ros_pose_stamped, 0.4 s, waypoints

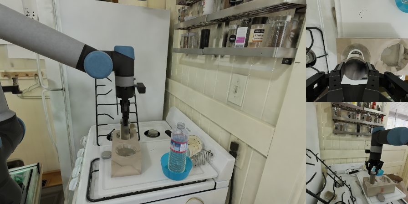R 448 73 216, 1 0 -100, -28 -96 0, 41. Camera 239 -552 513, 46 84 -31, 88 -46 5
pose: {position: {x: 0.4483, y: 0.0734, z: 0.2160}, orientation: {x: 0.990, y: -0.139, z: 0.003, w: 0.000}}
gripper: {position: 0.0409}

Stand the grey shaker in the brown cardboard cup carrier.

pose: {position: {x: 0.4478, y: 0.0738, z: 0.1624}, orientation: {x: 0.990, y: -0.139, z: 0.001, w: 0.000}}
gripper: {position: 0.0008}
